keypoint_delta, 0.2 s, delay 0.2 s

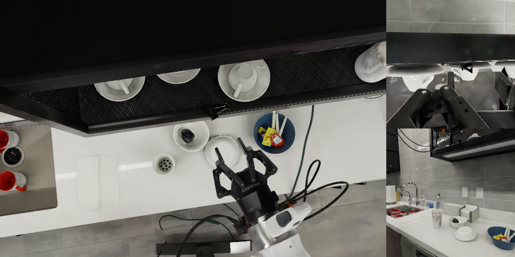R 79 688 53, -39 26 88, -92 -1 -40, 52. Camera 1362, 0 99 14, 100 0 0

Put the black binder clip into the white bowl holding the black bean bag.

R501495505494493500502496503
